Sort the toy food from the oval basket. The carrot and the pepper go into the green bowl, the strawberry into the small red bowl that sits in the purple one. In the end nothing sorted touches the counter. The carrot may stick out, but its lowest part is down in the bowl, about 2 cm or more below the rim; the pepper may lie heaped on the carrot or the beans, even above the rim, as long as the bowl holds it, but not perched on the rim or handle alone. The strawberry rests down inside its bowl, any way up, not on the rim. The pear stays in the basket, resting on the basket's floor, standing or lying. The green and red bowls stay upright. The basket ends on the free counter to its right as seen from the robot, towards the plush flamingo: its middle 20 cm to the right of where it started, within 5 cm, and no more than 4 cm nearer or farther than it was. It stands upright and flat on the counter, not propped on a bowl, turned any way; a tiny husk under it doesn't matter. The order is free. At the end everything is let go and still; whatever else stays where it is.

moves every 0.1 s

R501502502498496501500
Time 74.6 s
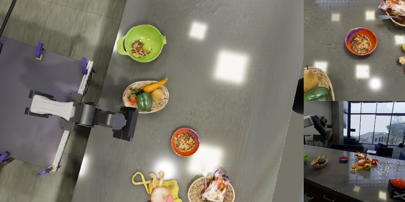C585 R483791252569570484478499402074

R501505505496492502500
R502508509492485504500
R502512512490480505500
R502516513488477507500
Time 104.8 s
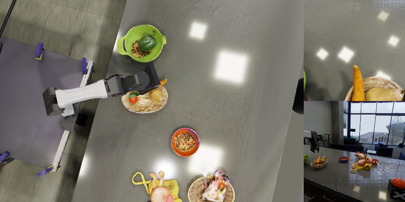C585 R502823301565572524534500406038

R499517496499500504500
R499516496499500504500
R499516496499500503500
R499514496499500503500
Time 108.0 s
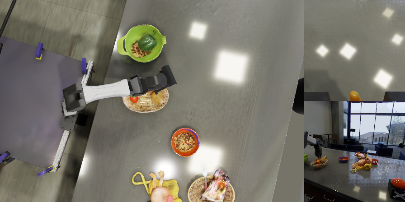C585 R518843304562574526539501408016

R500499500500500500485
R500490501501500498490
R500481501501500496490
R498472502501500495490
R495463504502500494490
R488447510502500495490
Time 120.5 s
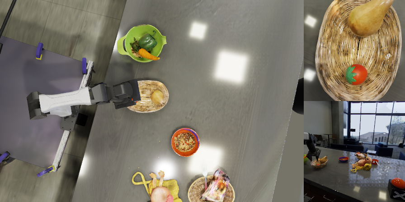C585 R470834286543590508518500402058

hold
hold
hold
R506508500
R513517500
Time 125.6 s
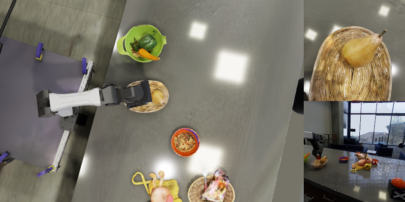C585 R486831284552585509517501401038

R518496482500505500490
R528496473500508501490
R531504468500509503490
R530510469500509505490
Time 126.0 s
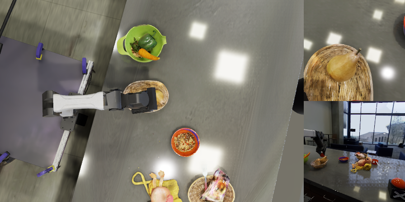C585 R494825277556583505509500400038

R530510469500509505490
R531508469500509504490
R532507469500509504490
R532510468500509503490
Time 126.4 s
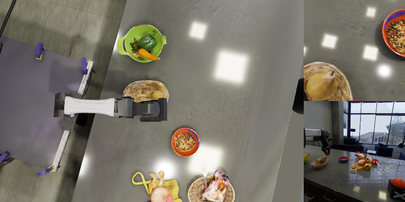C585 R505823266555583499498500400038

R534513468500509502490
R533515468500510503490
R533519468500509502490
R534521469500509501490
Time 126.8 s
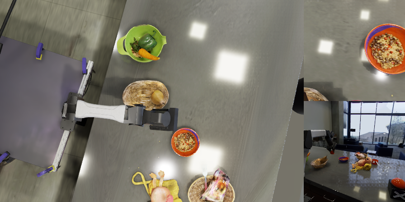C585 R516822257557582494490500400038

R534523468500509500490
R536525469500509498490
R537528469500508496490
R536530470500508496490
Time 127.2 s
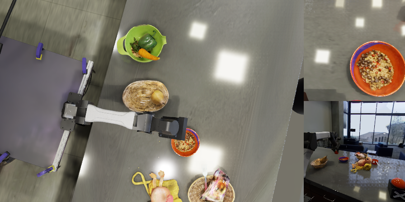C585 R526824249561578490484500401038

R535533471500507497490
R535536471500507497490
R529535475500506499490
R522538479501505501490
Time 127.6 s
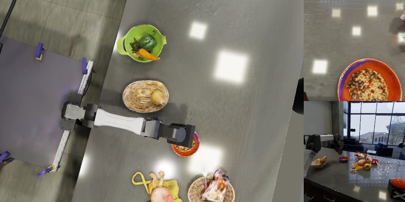C585 R537830240567573485479500402038

R519539482501505501490
R516542484501504502490
R512546486502504503490
R507540489502503504490
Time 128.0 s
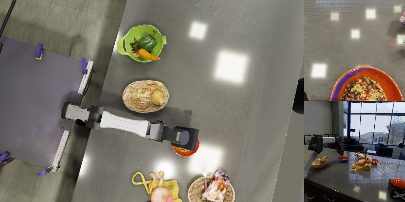C585 R542835237568571484477500403038

R504540491502503505490
R503543492502502506490
R503545492502502506490
R501544493502502506490
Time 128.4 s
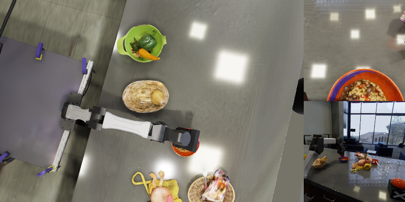C585 R544838236568571484477500403038

R500542493502502506490
R499541493502502506490
R498545494502502508490
R498548494503502508490
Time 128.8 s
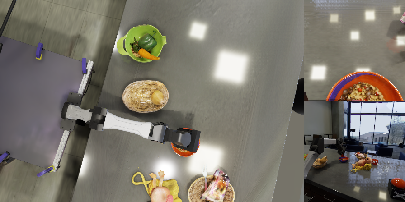C585 R545840235569571483476500403038

R498548493503502508490
R498544493502502507490
R498539494502502506490
R498535495502501506490
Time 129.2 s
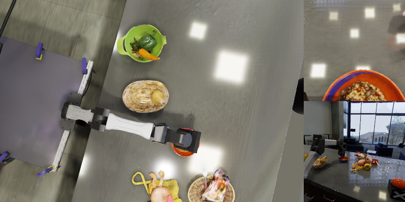C585 R545843235568572483476500403038

R497535496502501506490
R497535496502501506490
R496534496502502506490
R496534496502501506490
R496532496502501506490
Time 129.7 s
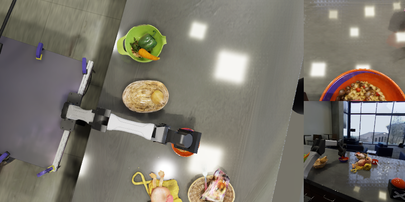C585 R545847234566573483476500403038

R495524498502501505490
R497512500
hold
hold
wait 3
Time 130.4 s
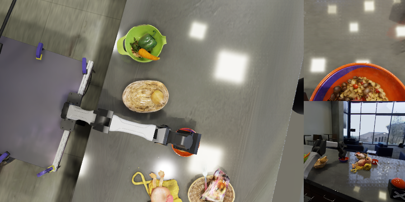C585 R545852233563576484475500403038

R499500501500500500519
R499500501500500500519
R499500501500500500514
R502493500
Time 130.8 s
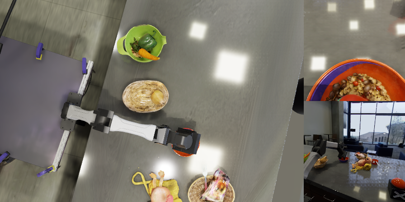C585 R544854234562577484474501403056

R503492500
R503492500
R502492500
R499484501
R496476502499500497500
R493466503499500496500
R490456504499500495500
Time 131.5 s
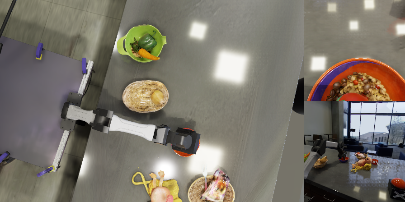C585 R543853234562577484474501403056

R480445508500498497500
R470441512502497500500
R464452516505494502495
R464464518506492503495
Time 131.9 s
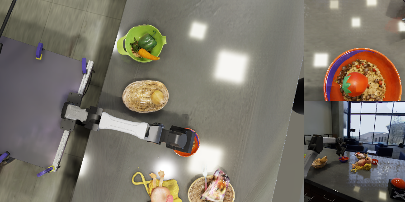C585 R534838238560579488476503403050

R461476520508491505500
R469486514506492504500
R469487514506492504500
R464485516507491505500
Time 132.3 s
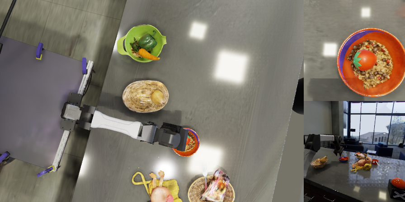C585 R523836243554584498482510402050

R458482518508490506500
R470480513506491502500
R470480514506491502492
R465483516507490504492
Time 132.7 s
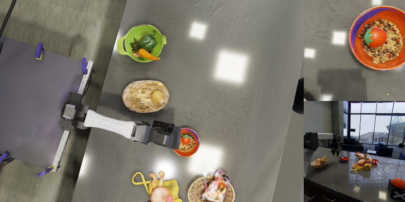C585 R512832248548587509488517402042

R458484519508489506500
R470485514506491503500
R470484514506491502495
R465485516507491503500
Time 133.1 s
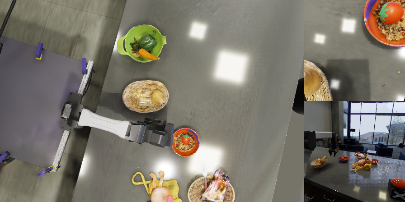C585 R502830253539590519493524403038

R458484519508490505500
R469485514506492502500
R475491515506492503500
R476499516506493506500
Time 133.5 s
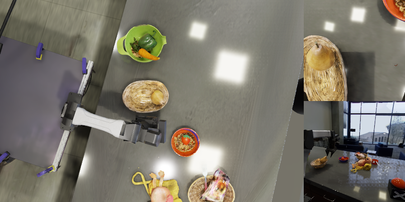C585 R493827258533590527497530405038

R475504517506493508500
R479503516505493507500
R487504513504494505500
R493505511503495504500
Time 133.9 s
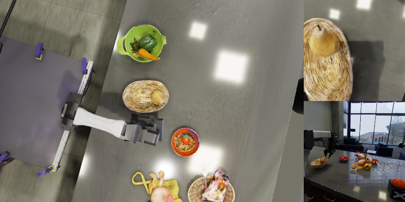C585 R487829261523591534497535406038

R495508511502496504500
R496510511502496505500
R496512510502497506500
R497513509502497506500
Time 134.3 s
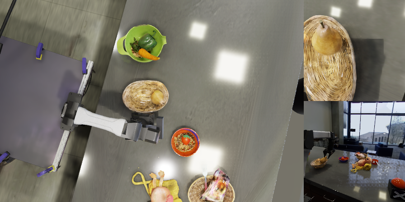C585 R486830263521591535498536407038

R497516509502498507500
R496515509502498507500
R497512507502498506500
R497509505502499505500
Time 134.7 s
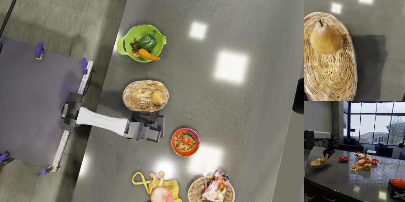C585 R486832264518592536498537407038

R497508505502499504500
R497507505501499504500
R497507505501499504500
R497506504501499503500
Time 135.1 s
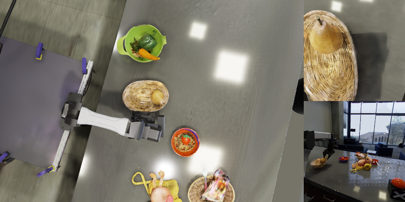C585 R486833265517592536498537407038

R498504503
R499502501
hold
hold
R501510504
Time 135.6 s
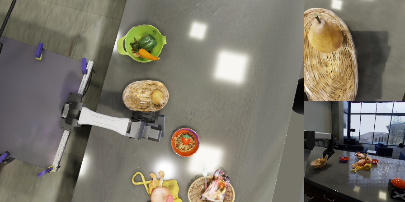C585 R485834265515592537498537407038

R503520508501502500500
R505526511
R506525511500503499500
R506520510500503499500
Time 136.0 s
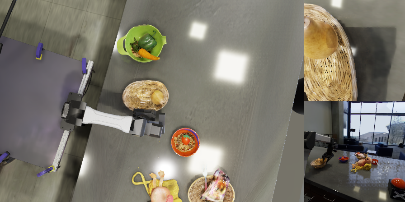C585 R486844269514592537496538408038

R506517508499503498500
R506516507499502498500
R506516506
R505509503
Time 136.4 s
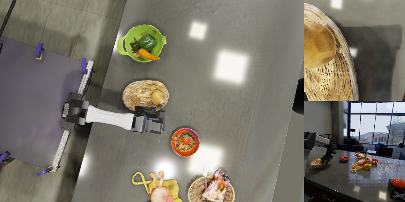C585 R487850272514592537495538408038

R504504500
R504501498
R505501497
R505501497
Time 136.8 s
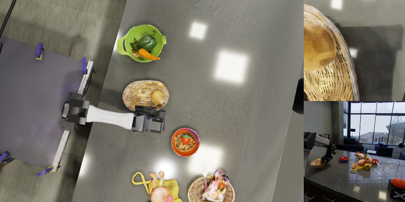C585 R487851272515592537495538408038

R502500498
R501500498499501499462
R501500498499501500462
R500499498499500500477
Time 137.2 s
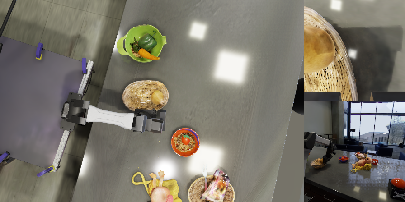C585 R488851272516592537495538408004

R501499498
R501499498
R501499498
R501492498
R501485499
R503479499
R505476499
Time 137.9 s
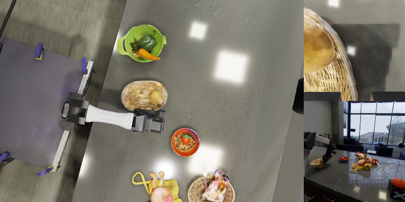C585 R486849272513593535493536407004

R508473500501500496496
R507472501501500496496
R507478502502500496496
R506485502502499496496
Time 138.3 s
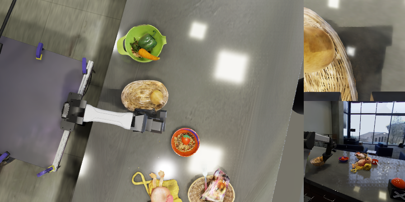C585 R487844271513593535493536407004

R505489502502499496496
R504490502502499497496
R505490502502500497496
R505490502502500497496
R505491502502500497496
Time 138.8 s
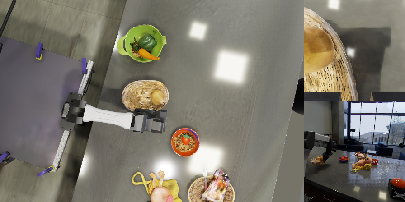C585 R488843271514593535494536407004

R502494503502499498496
R501496503
R500497502
R500498501
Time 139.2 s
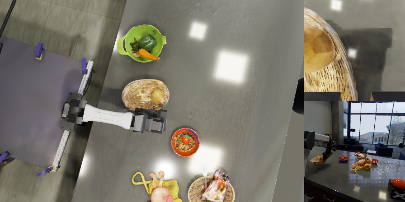C585 R488842272515592536494538407004

hold
hold
hold
R497499488500502499496
R493499476
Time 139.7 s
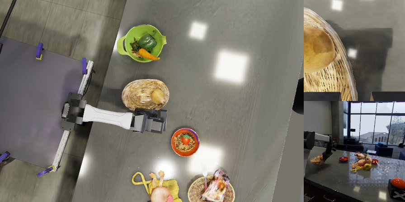C585 R488842271516592537495538408004

R489499464500504500496
R486499456499505500496
R487499458499504499496
R487499459499503499496
